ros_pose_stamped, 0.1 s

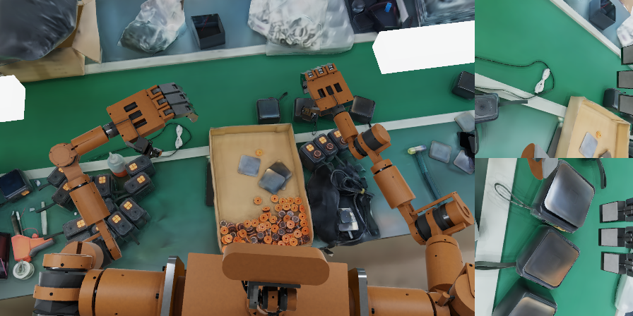R 716 -180 83, -16 -5 -99, -85 52 11, 83, tips -129 -42 140, -185 -135 129, -164 -166 126, -139 -192 113. L 492 317 221, -2 10 -99, 99 -14 -4, 114, tips -131 41 141, -208 171 111, -181 199 109, -155 226 96. Camera -46 55 1355, 39 2 -92, 6 -100 1
right_pose: {position: {x: 0.7161, y: -0.1795, z: 0.0826}, orientation: {x: 0.488, y: -0.869, z: -0.015, w: 0.081}}
right_gripper: {position: 0.0828}
right_thumb: {thumb_x: -0.1293, thumb_y: -0.0424, thumb_z: 0.1403}
right_index: {index_x: -0.1851, index_y: -0.1347, index_z: 0.1290}
right_middle: {middle_x: -0.1638, middle_y: -0.1661, middle_z: 0.1263}
right_ring: {ring_x: -0.1387, ring_y: -0.1919, ring_z: 0.1131}
left_pose: {position: {x: 0.4919, y: 0.3169, z: 0.2206}, orientation: {x: -0.754, y: -0.654, z: -0.024, w: 0.045}}
left_gripper: {position: 0.1145}
left_thumb: {thumb_x: -0.1312, thumb_y: 0.0413, thumb_z: 0.1414}
left_index: {index_x: -0.2076, index_y: 0.1707, index_z: 0.1111}
left_middle: {middle_x: -0.1809, middle_y: 0.1992, middle_z: 0.1086}
left_ring: {ring_x: -0.1548, ring_y: 0.2263, ring_z: 0.0964}

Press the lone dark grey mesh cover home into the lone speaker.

right_pose: {position: {x: 0.7045, y: -0.1795, z: 0.0885}, orientation: {x: 0.483, y: -0.870, z: -0.016, w: 0.100}}
right_gripper: {position: 0.0820}
right_thumb: {thumb_x: -0.1292, thumb_y: -0.0424, thumb_z: 0.1403}
right_index: {index_x: -0.1845, index_y: -0.1343, index_z: 0.1292}
right_middle: {middle_x: -0.1635, middle_y: -0.1658, middle_z: 0.1264}
right_ring: {ring_x: -0.1383, ring_y: -0.1916, ring_z: 0.1132}
left_pose: {position: {x: 0.4920, y: 0.3169, z: 0.2207}, orientation: {x: -0.754, y: -0.654, z: -0.024, w: 0.045}}
left_gripper: {position: 0.1137}
left_thumb: {thumb_x: -0.1318, thumb_y: 0.0413, thumb_z: 0.1414}
left_middle: {middle_x: -0.1808, middle_y: 0.1991, middle_z: 0.1085}
left_ring: {ring_x: -0.1548, ring_y: 0.2263, ring_z: 0.0963}
